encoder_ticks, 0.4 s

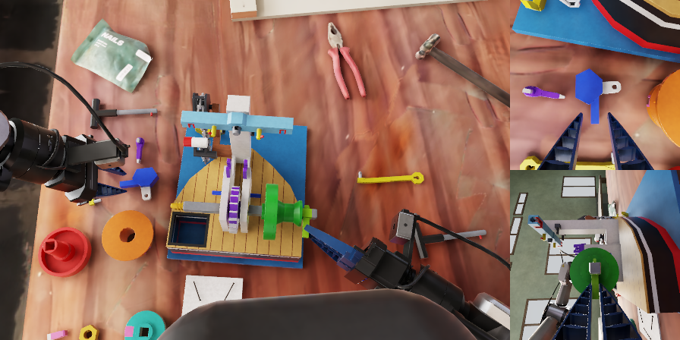R joints 21 -61 27 -121 -5 -28 23, 273 -106 135, 63 78 -2, -1 -2 -100, 9. L joints -53 63 -55 -71 -69 -65 -10, 423 234 27, 4 -52 -85, -100 -6 -1, 33. Camera 134 -7 775, 37 -3 -93, -7 -100 0
2286,1351,2355,671,1988,1724,2309,9,1443,2765,1426,1238,1265,1305,1936,33

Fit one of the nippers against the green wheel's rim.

2286,1351,2355,671,1988,1724,2309,0,1444,2749,1419,1243,1253,1315,1936,33
